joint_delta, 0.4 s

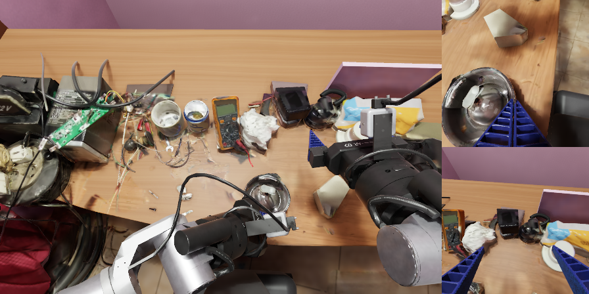R joints 23 -12 8 -135 -12 48 -93, 346 -211 191, 81 14 -56, 16 -99 -1, 103. L joints -2 21 -57 -101 13 36 115, 175 -94 38, 25 -67 -70, -96 -23 -12, 5. Camera 133 4 703, 32 4 -95, 3 -100 -3

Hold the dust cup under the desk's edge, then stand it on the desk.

L503504501475495521493495
